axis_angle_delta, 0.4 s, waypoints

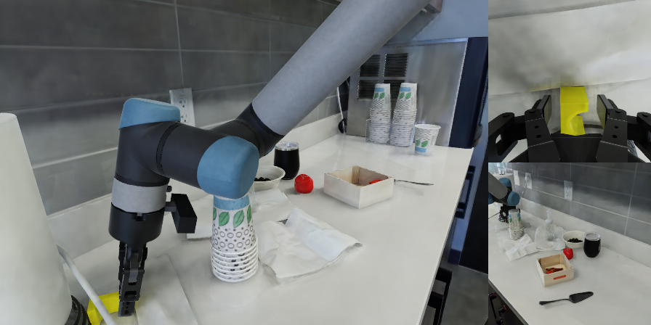R 496 453 36, 8 25 -97, -95 31 0, 49. Camera 80 529 368, 75 -58 -31, -62 -78 -4

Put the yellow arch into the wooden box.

position: 0.0 0.0 0.0; gripper: 0.0
